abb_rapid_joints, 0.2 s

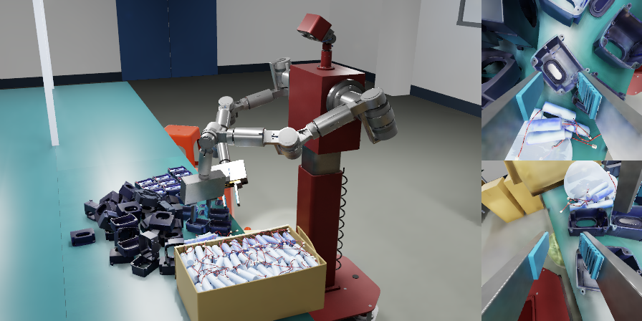R joints 165 -87 -24 63 -24 15 -62, 412 107 69, 14 83 -55, 93 -30 -22, 38. L joints -152 -101 141 -32 -50 77 48, 541 148 61, 4 -25 -97, -99 -17 1, 42. Camera 943 1681 840, -32 -88 -34, -94 34 0
T_ROB_R: MoveAbsJ [165.4,-87.0,-24.3,62.7,-23.7,15.2,-61.9], vmax, fine, tool0;
T_ROB_R: g_MoveTo 38.3;
T_ROB_L: MoveAbsJ [-152.2,-100.6,141.2,-32.0,-50.4,76.9,47.9], vmax, fine, tool0;
T_ROB_L: g_MoveTo 42.2;

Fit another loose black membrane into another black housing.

T_ROB_R: MoveAbsJ [165.6,-86.0,-21.2,64.0,-41.3,17.6,-46.0], vmax, fine, tool0;
T_ROB_R: g_MoveTo 39.0;
T_ROB_L: g_MoveTo 42.5;
